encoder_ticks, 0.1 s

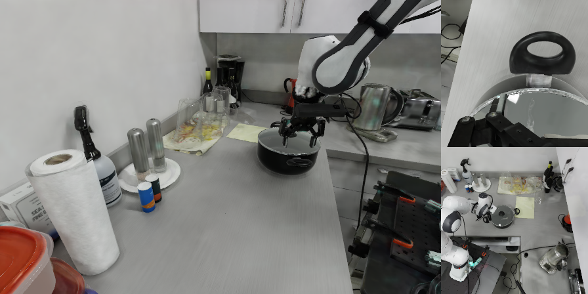R joints 5 6 -9 -144 1 150 46, 461 -32 140, -1 2 -100, 77 63 0, 88. Camera 255 647 491, 56 -68 -47, -77 -64 1
2101,2117,1946,405,2058,3756,2571,88

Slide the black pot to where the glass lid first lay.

2115,2086,1948,366,2028,3772,2621,88
